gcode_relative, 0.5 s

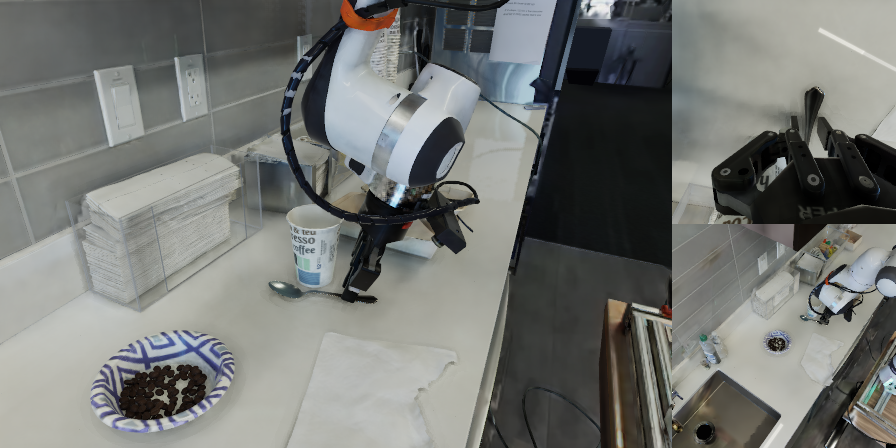R 472 -81 18, 31 12 -94, -39 92 -1, 28. Camera 237 459 435, 39 -80 -46, -89 -45 2

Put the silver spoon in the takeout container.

G91 G1 X0.5 Y0.3 Z-0.4 A-0.3 B-0.2 C-0.1 S0.3
